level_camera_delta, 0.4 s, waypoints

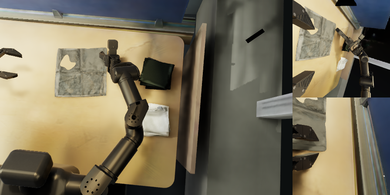R -242 1405 441, -37 78 51, 93 35 13, 34. L -632 1214 316, 91 39 -12, -1 -27 -96, 105. Camera 1435, 0 99 13, 100 0 0

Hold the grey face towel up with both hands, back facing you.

R517443476500500500512 L500500500500500500499
